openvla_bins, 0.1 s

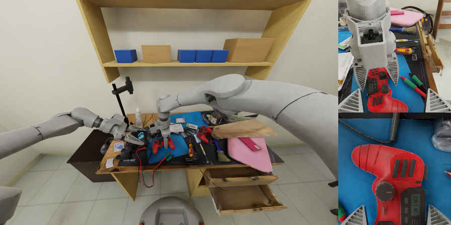R -36 233 732, -1 82 58, -28 -56 78, 85. L -168 156 606, 83 40 38, 8 60 -80, 89. Base. Camera 647, 0 -81 -58

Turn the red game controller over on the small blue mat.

128 128 128 128 128 128 163 128 128 128 128 128 128 192 128 128 128
